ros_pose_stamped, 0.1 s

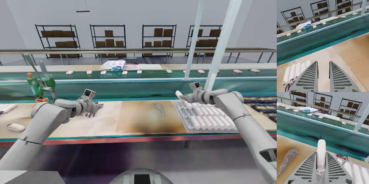R 521 -330 139, 87 17 -46, 27 -95 18, 27. L 413 288 138, 87 -10 -49, -24 -94 -23, 36. Base. Camera -242 23 571, 89 -1 -46, -1 -100 0
right_pose: {position: {x: 0.5212, y: -0.3299, z: 0.1387}, orientation: {x: 0.838, y: 0.166, z: 0.520, w: 0.004}}
right_gripper: {position: 0.0267}
left_pose: {position: {x: 0.4132, y: 0.2876, z: 0.1384}, orientation: {x: -0.847, y: 0.164, z: -0.504, w: 0.039}}
left_gripper: {position: 0.0360}
base: {forward: 0.0000, left: 0.0000, turn_left: 0.000}

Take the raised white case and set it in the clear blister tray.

right_pose: {position: {x: 0.5380, y: -0.3594, z: 0.1234}, orientation: {x: 0.861, y: 0.084, z: 0.502, w: 0.005}}
right_gripper: {position: 0.0208}
left_pose: {position: {x: 0.4220, y: 0.3212, z: 0.1199}, orientation: {x: -0.875, y: 0.074, z: -0.476, w: 0.046}}
left_gripper: {position: 0.0358}
base: {forward: -0.0003, left: 0.0000, turn_left: 0.000}
